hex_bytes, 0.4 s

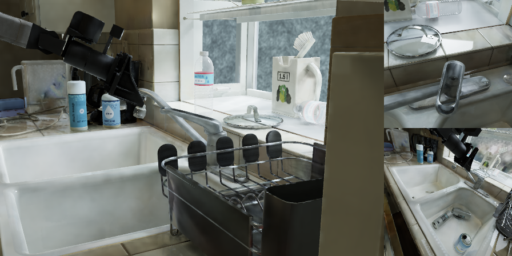R -130 144 985, 90 42 13, 16 -2 -99, 63. Camera 320, 0 21 98, 100 0 0

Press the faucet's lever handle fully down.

7B47FB69B8787A37D8000
